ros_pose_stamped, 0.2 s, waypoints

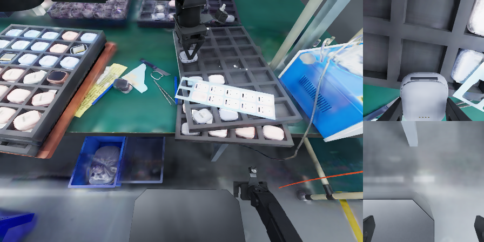R 306 -272 -362, 43 -1 -90, 0 -100 1, 99. L 641 8 103, 1 -1 -100, -96 -29 0, 40. Base. Camera 219 25 399, 50 1 -87, 1 -100 -1
right_pose: {position: {x: 0.3063, y: -0.2721, z: -0.3620}, orientation: {x: 0.976, y: 0.000, z: 0.220, w: 0.003}}
right_gripper: {position: 0.0993}
left_pose: {position: {x: 0.6405, y: 0.0080, z: 0.1032}, orientation: {x: 0.802, y: -0.597, z: 0.006, w: 0.003}}
left_gripper: {position: 0.0400}
base: {forward: 0.0000, left: 0.0000, turn_left: 0.000}

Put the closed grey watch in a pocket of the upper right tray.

right_pose: {position: {x: 0.3061, y: -0.2720, z: -0.3621}, orientation: {x: 0.975, y: 0.000, z: 0.220, w: 0.004}}
right_gripper: {position: 0.1000}
left_pose: {position: {x: 0.6437, y: 0.0021, z: 0.0943}, orientation: {x: 0.795, y: -0.607, z: 0.004, w: 0.002}}
left_gripper: {position: 0.0343}
